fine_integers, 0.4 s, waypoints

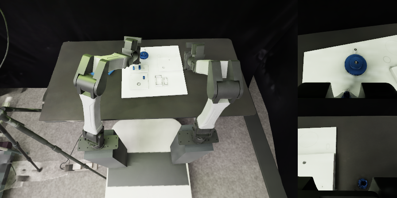R 424 -268 44, 75 -4 -66, -6 -100 0, 32. L 486 44 49, 76 -21 -62, -25 -97 3, 10. Camera -192 2 830, 46 -2 -89, -6 -100 -1
42384,-26820,4351,28385,-861,12857,3155,48595,4438,4929,26926,-3165,12974,994

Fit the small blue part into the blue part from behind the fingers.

41555,-28984,5681,28000,-723,13627,3137,48704,4536,4995,26953,-2984,13062,0
